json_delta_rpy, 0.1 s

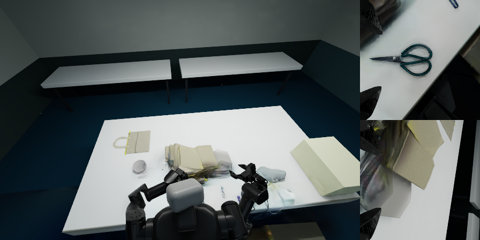R 383 -434 234, 76 34 -56, 40 -91 -1, 92. L 267 -62 100, -27 -24 -93, -67 74 0, 92. Camera -70 12 1349, 68 -4 -73, -9 -100 -3

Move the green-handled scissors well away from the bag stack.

{"left": {"grip": 0.98}}
